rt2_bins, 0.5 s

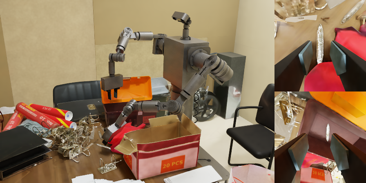R 458 -160 204, 0 1 -100, -94 -33 0, 41. L 584 150 45, 35 -41 -84, -76 -65 0, 33. Camera 942 1680 934, -32 -88 -34, -94 34 0

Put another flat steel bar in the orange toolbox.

0 128 128 128 128 128 128 132 128 134 109 135 135 127 153
